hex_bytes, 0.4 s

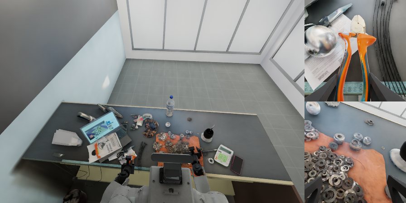R 333 1160 496, 3 39 92, 96 -27 8, 90. L -195 1200 384, 7 73 68, 99 0 -10, 44. Camera 1247, -1 74 68, 100 1 0

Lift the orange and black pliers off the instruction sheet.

8008008008008008000168067F87F27FE80480AFFF
